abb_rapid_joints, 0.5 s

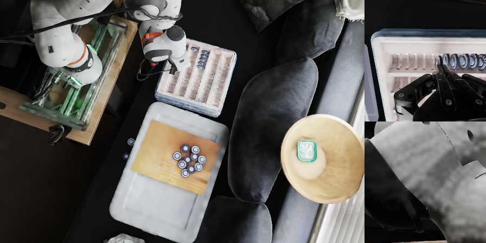R joints 34 51 -1 -140 -1 191 30, 325 210 -181, -1 0 -100, -5 100 0, 5. Camera 553 -318 1200, -7 20 -98, 94 34 0
MoveAbsJ [33.6,51.2,-1.1,-140.1,-0.7,190.7,30.4], vmax, fine, tool0;
g_MoveTo 5.3;

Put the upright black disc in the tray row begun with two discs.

MoveAbsJ [33.5,52.5,-1.1,-139.1,-0.7,191.1,30.4], vmax, fine, tool0;
g_MoveTo 0.0;
